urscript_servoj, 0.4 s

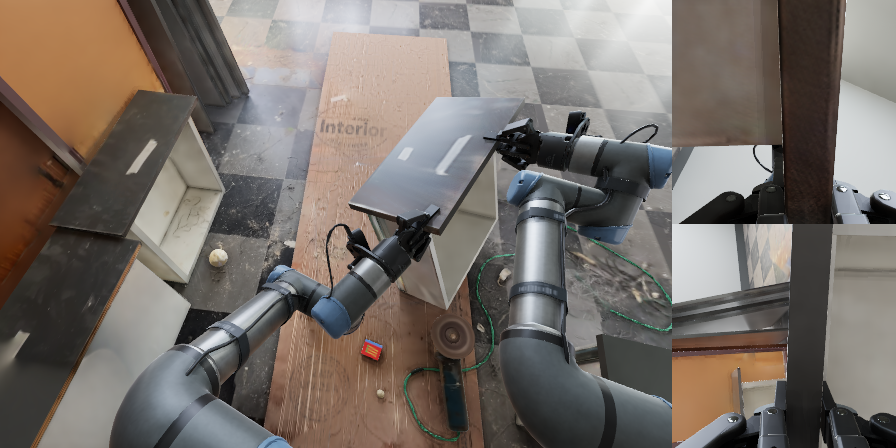R joints -105 -139 -47 -47 151 36, 860 -374 496, 51 77 -39, -15 -36 -92, 22. L joints -111 -126 -98 48 72 -116, 643 -236 487, 77 -63 8, 20 36 91, 22. Camera 256 -72 1091, 49 5 -87, 11 -99 0
servoj([-1.8298, -2.4214, -0.8168, -0.8212, 2.6419, 0.6320]) # right
rq_move(191) # right
servoj([-1.9456, -2.1939, -1.7137, 0.8423, 1.2632, -2.0245]) # left
rq_move(191) # left

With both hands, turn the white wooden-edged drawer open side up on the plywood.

servoj([-1.8378, -2.4265, -0.7969, -0.8694, 2.6529, 0.5873]) # right
rq_move(254) # right
servoj([-1.9948, -2.1915, -1.7071, 0.8301, 1.3541, -2.0174]) # left
rq_move(255) # left
